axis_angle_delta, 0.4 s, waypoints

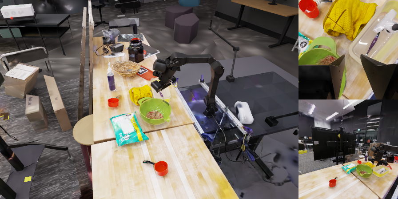R 318 -157 123, 24 -27 -93, -92 -36 -14, 35. Camera 788 670 831, -33 -69 -64, -90 43 0

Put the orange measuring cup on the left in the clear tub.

position: 4.5 10.8 0.6; rotation: 0.00 -0.14 0.99 29.0; gripper: 3.5
